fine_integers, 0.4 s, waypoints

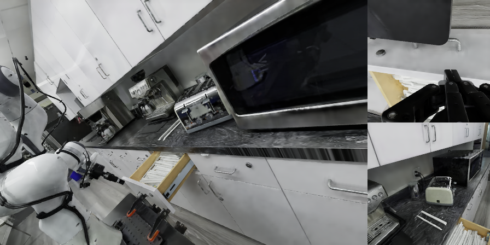R 211 308 -12, 34 -33 -88, 9 94 -32, 0. Camera 130 -686 371, 50 81 -32, 62 -58 -53
21082,30833,-1212,494,27382,-4753,10

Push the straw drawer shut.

21987,30399,-6010,279,27078,-5118,26
